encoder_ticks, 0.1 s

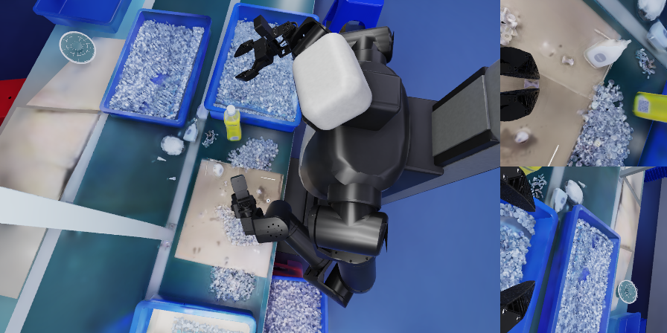R joints 18 -7 -28 -154 19 71 59, 381 -344 219, 80 19 -57, 25 -97 3, 92. L joints 22 21 -20 -139 -46 58 -67, 275 102 38, 26 -48 -84, -89 -46 -1, 12. Camera 192 299 1047, 6 -30 -95, -98 -19 0
2249,1966,1733,296,2263,2851,2722,92,2296,2292,1819,468,1529,2707,1282,12

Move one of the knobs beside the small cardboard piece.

2249,1966,1733,296,2263,2851,2722,92,2312,2284,1822,486,1540,2686,1305,0
